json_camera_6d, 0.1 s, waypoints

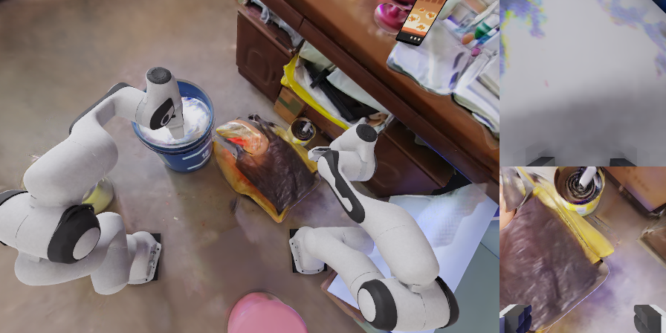R 327 -29 1011, -12 27 95, 99 2 12, 78. L -296 -183 960, -12 29 95, 29 93 -24, 8. Camera 1200, 12 -28 -95
{"right": {"position": [0.327, -0.029, 1.011], "rotation": [-0.015, -0.962, 0.271, 0.992, 0.019, 0.124], "gripper": 0.078}, "left": {"position": [-0.296, -0.183, 0.960], "rotation": [0.949, -0.247, 0.197, 0.291, 0.926, -0.240], "gripper": 0.008}}

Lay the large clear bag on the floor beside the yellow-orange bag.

{"right": {"position": [0.327, -0.029, 1.011], "rotation": [-0.015, -0.962, 0.271, 0.992, 0.019, 0.124], "gripper": 0.078}, "left": {"position": [-0.285, -0.208, 0.874], "rotation": [0.950, -0.245, 0.192, 0.288, 0.927, -0.240], "gripper": 0.003}}
